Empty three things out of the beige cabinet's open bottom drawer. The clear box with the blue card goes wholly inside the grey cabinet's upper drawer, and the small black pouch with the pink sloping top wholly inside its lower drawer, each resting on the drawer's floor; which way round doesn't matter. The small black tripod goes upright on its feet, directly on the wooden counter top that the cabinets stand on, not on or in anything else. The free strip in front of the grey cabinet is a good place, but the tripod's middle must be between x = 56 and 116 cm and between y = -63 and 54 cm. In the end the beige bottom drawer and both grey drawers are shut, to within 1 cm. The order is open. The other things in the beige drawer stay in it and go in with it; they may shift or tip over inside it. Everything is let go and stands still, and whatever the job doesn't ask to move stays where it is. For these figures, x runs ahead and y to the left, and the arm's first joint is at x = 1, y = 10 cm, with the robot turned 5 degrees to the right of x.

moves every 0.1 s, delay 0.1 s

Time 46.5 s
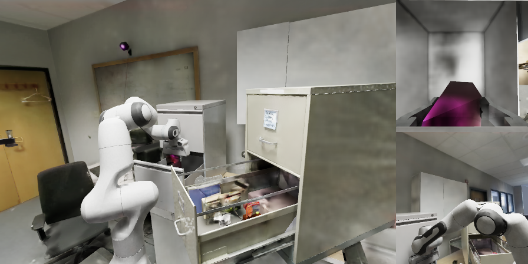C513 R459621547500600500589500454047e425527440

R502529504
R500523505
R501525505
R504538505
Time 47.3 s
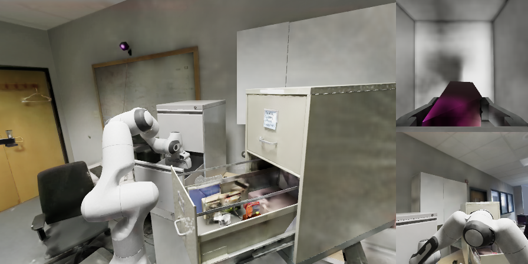C513 R460645549500600500589500454046e423537452

R502529505
R501523505
R502525504
R503525503
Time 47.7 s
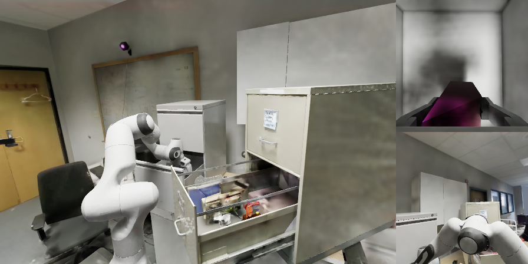C513 R461657550500600500589500454046e423543457

R501520503
R498510503
R500511500
R502512500
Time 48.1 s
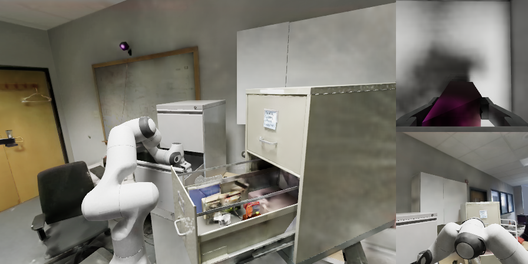C513 R461665551501600500589499454046e423547461

R501507501
R500503501
R500503501500500501533
R500502501500500501533
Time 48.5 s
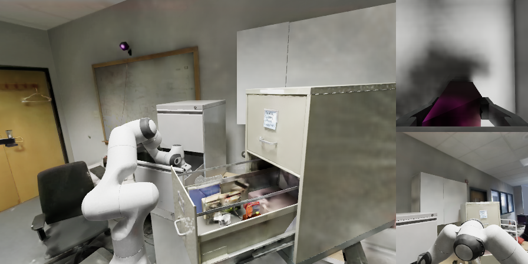C513 R461667551501600500589499454051e423548462

R500502501500500501522
R501503499
R501503499
hold
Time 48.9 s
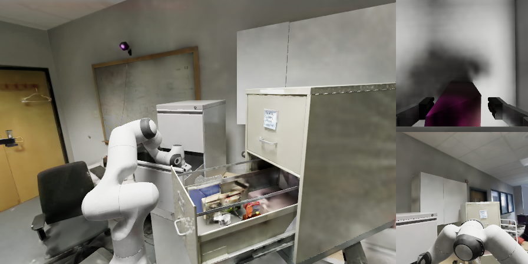C513 R461668551500600500589500454077e423549462

hold
hold
R500485500
R500469500
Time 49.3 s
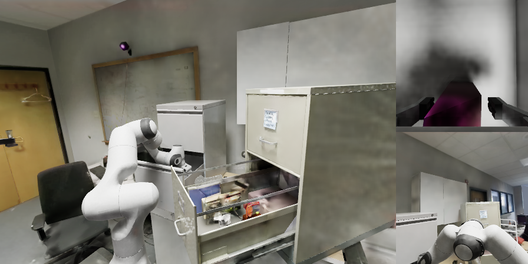C513 R461667551500600500589500454077e424548461

R500449499
R500443497
R500443497
R499445497
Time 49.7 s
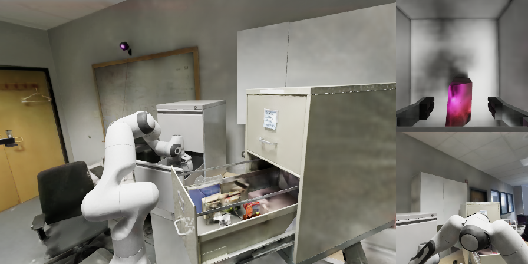C513 R461647552499600501589501454077e424539454

R496446492501500498500
R494447487503500497500
R487453473506500496500
R484459464508500495500
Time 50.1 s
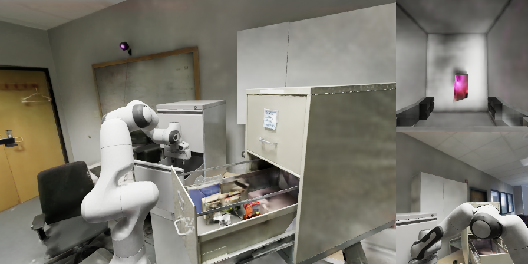C513 R459624549502600504589501455077e425528440

R481463460510500494500
R482462461511501494500
R485467467509501495500
R488473471507500495500
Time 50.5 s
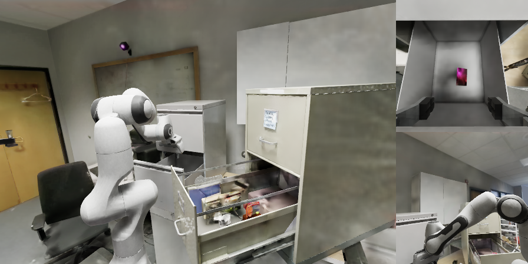C513 R452607534509598519589501454077e433516416

R494488486503500497500
R498498496
R502504501
hold
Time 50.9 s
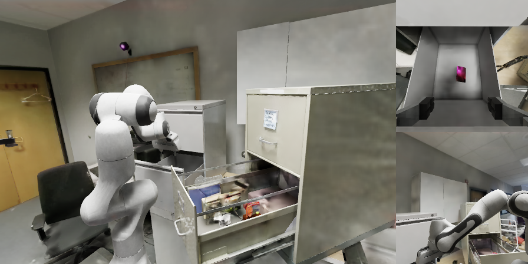C513 R450602529512597523589500454077e439515405

hold
hold
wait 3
R493501486503500498500
R487501474506500497500
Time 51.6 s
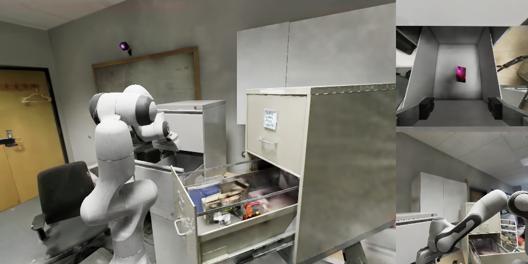C513 R449602528512596523589500454077e439515404

R489501477506500498500
R492501478505501498500
R490501478506501496500
R481501468508500495500
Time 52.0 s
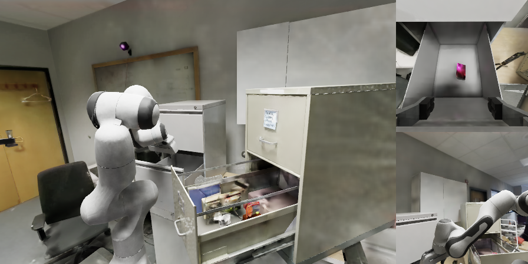C513 R445603519515594531589500454077e444515393

R491501476505500497500
R493502479505501497500
R488503477506501496500
R482504466508500496500
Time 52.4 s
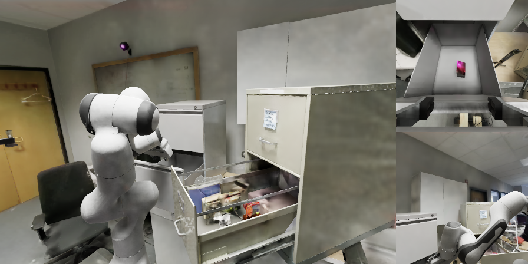C513 R439603509520590538589500454077e445517381

R491502477505500498500
R497512490506500497500
R497525496507500496500
R497537497507500496500
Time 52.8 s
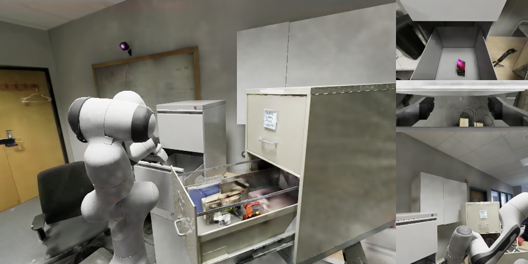C513 R435607500523586546589500454077e444518373

R502536502506500497500
R505532510506500497500
R503534508506500497500
R503521508504500498500
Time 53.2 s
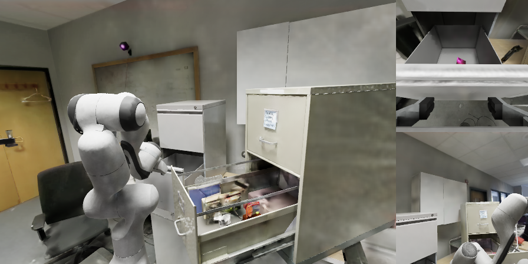C513 R436622501527581553589500455077e435515385

R503509509
R503501509
R504502507
R506501512
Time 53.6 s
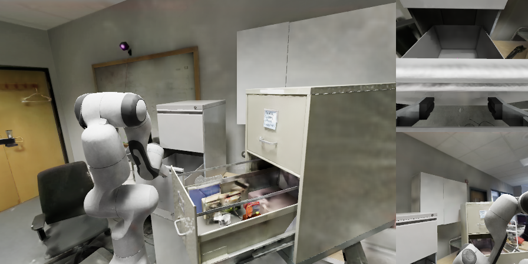C513 R437626504528579555589500455077e433514395

R509500517
R514500527
R518500534
R517500532
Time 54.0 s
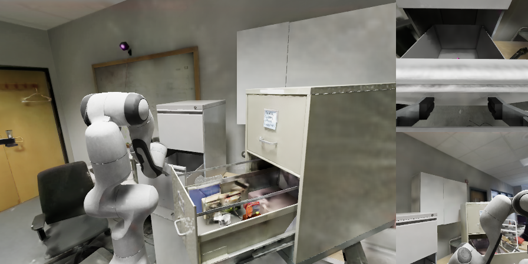C513 R440626511528579555589500455077e434514402

R517500532
R517500531
R518500533
R519500535
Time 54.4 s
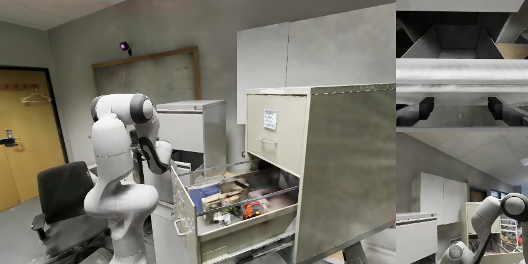C513 R447626523528579555589500455077e435516413

R518500534
R518500533
R518500534
R519500534
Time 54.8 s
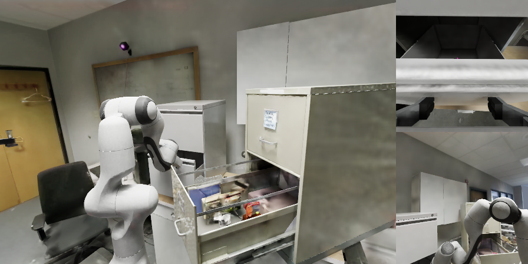C513 R453626536528579555589500455077e435519424

R518500533
R519500533
R519499534
R519499533
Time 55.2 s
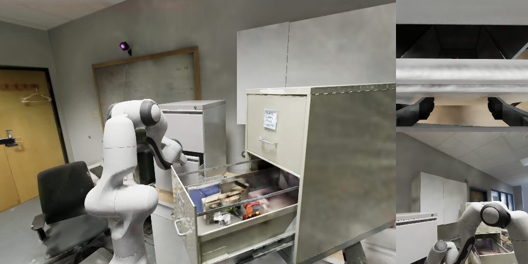C513 R460626549528579554589500455077e437523433

R519499534
R519500534
R513499522
R509499513
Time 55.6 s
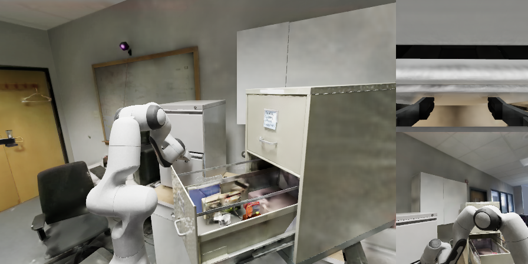C513 R466626561528579555589500455077e440528441

R505500507
R504501508
R505501510
R504501508
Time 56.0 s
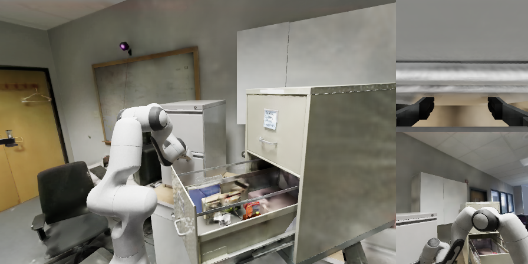C513 R468626564528579555589500455077e441530443

R503501507
R503501506
R503501506
R500499500
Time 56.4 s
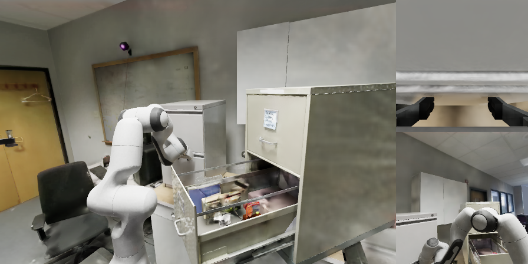C513 R469626566528579555589500455077e442530444

R497497494
R492485485
R488476477
R488471475
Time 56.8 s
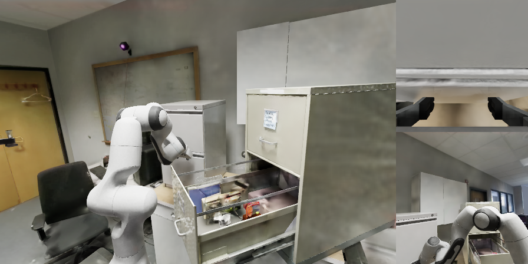C513 R467622563528579555589500455077e441528440

R488474476
R493488487
R498498495
R501505502
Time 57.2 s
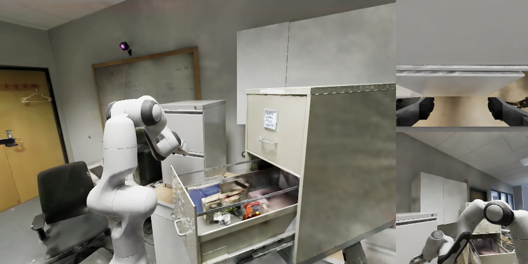C513 R463612555528579555589500454077e438521429

R501502502
hold
hold
hold
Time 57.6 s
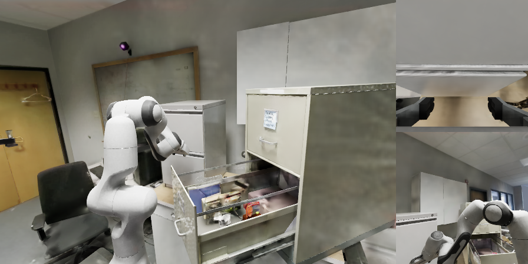C513 R463613555528579555589500454077e438522430

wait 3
R500499500500500499500e500500500
R499496501500497497500e499499499
R498490502500494493500e499498497
R497484503500491489500e498497494
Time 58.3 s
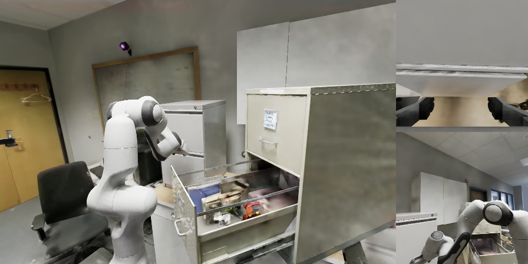C513 R463612556528578556591497458077e438522430

R497480503500489486500e497496492
R497477503500487483500e497496492
R498474504500486480500e497496491
R499471504500485478500e497495489
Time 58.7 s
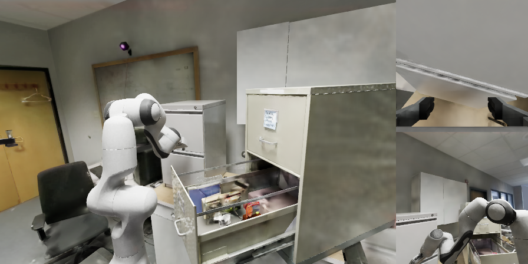C513 R462604557534571561594476475077e437520427

R499468504500485476500e496495489
R499466503500485475500e496495488
R501463503501485473500e496495487
R503461503501486473500e497496487
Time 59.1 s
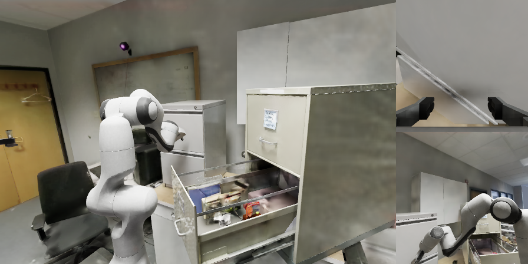C513 R461590559542558570582444497077e436518422

R504461503501487472500e497496488
R502460502501488472500e497496488
R501460501502489473500e497496488
R502461501503490475500e498497488
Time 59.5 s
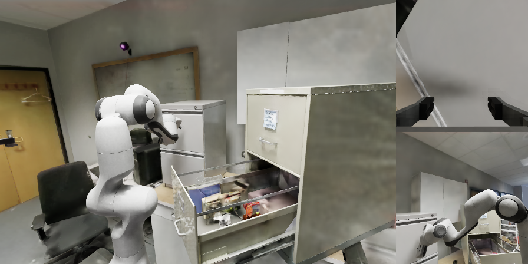C513 R462573560547538580552415510077e434517417

R503464501503491477500e498497490
R502467501502493479500e498498491
R501471500502495482500e499498492
R500475499502496485500e499498493
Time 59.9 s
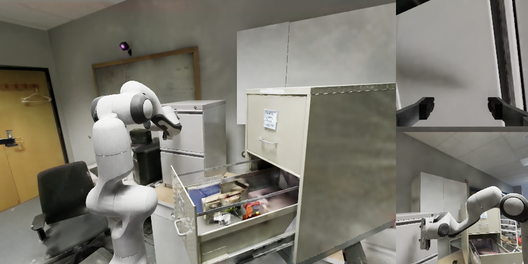C513 R463558561547520586520403513077e434516413

R500483499502497489500e499499495
R501490500501498494500e500499497
R500496500e500500499
hold
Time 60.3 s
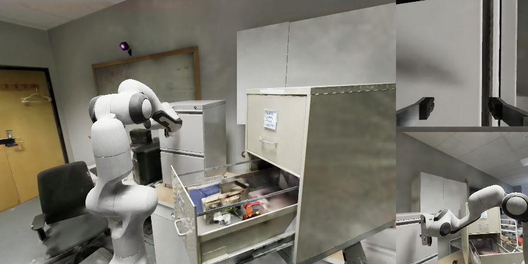C513 R463552560545513588506401511077e433515411

hold
hold
hold
R505499510
R510499519
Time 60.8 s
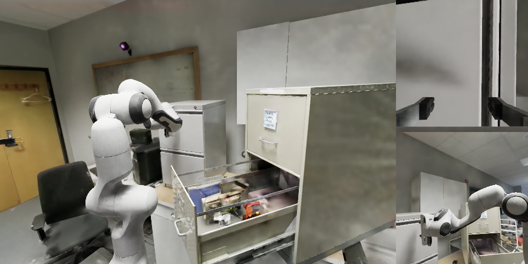C513 R464552561545513588506401511077e434515412

R510500521
R506500514
R503498507
R504499506
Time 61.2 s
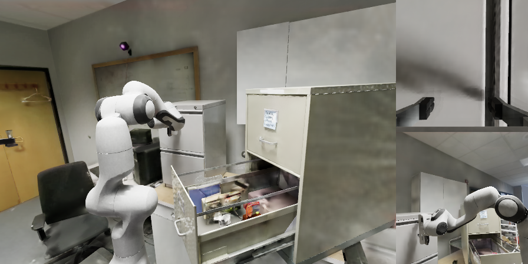C513 R467552567545512588506401511077e435517418

R504502507
R503501506
R502503505
R503505504
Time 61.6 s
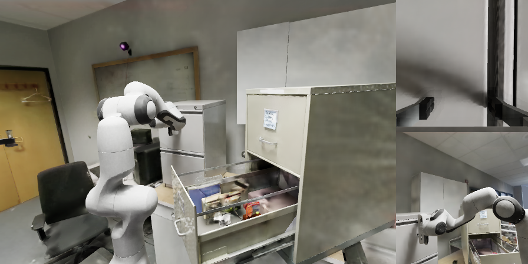C513 R468552569545512588505401511077e435518420

R502508503
R501508502
R501511501
R501513501
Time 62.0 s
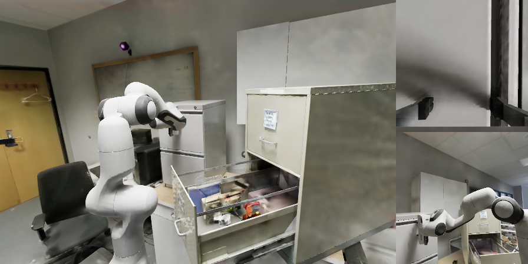C513 R468553570545512589505401510079e435518421

R500513499
R500513498
R498513494
R496512491
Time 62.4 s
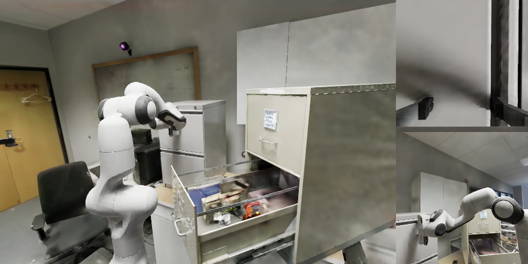C513 R468553570545511589505401509079e435518421

R493512485
R492512482
R490513478
R489513476
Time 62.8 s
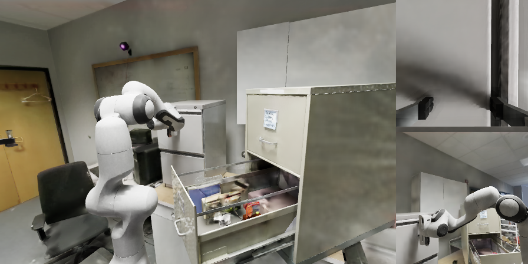C513 R466553565545511589505401509079e434516416

R487513473
R486513472
R485513469
R484513467
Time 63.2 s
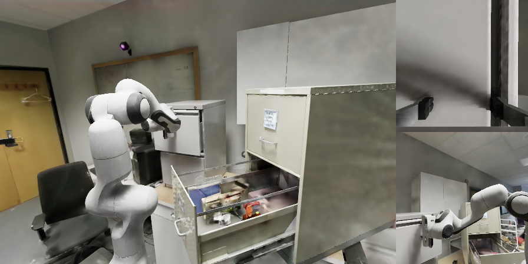C513 R461553556545510589505401509079e432514406

R483513465
R483513465
R483513466
R483513466
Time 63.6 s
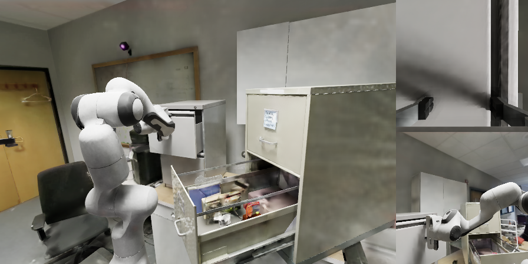C513 R454553543545510589505401509079e430514392

R483513466
R483513466
R483513466
R483513466
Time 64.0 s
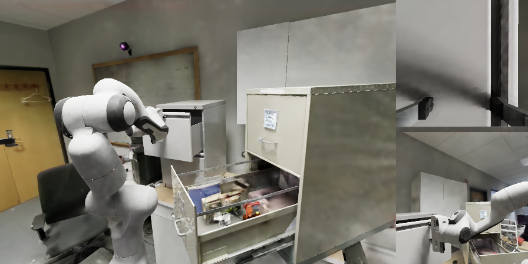C513 R448553530545510589505401509079e428516379

R483513466
R483513466
R484513470
R486513473
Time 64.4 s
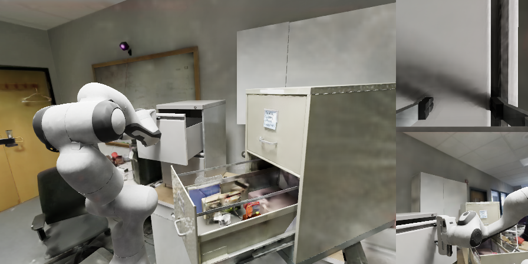C513 R441553517545510589505401509079e426520365

R489512479
R491511483
R494510488
R495509491
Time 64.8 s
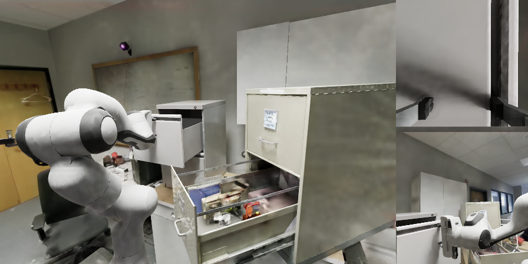C513 R437553510545510589505401509079e424524356

R497509494
R498508496
R499504498
R499500499
